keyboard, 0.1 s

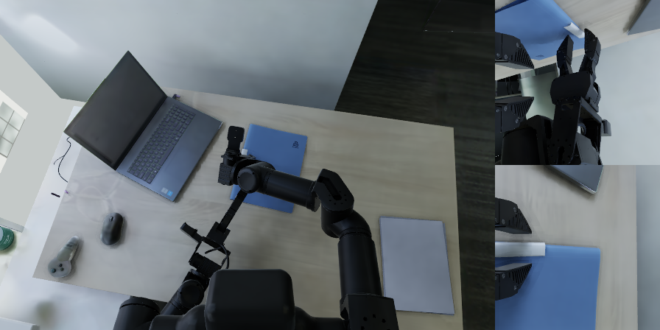R -41 1203 504, 9 86 50, 98 0 -18, 42. L -41 1107 329, 50 3 87, 19 -98 -8, 39. Camera 1228, -2 93 37, 100 2 0

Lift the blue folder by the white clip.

R> f1 x23 L> d2 f2 s1 j1 x1
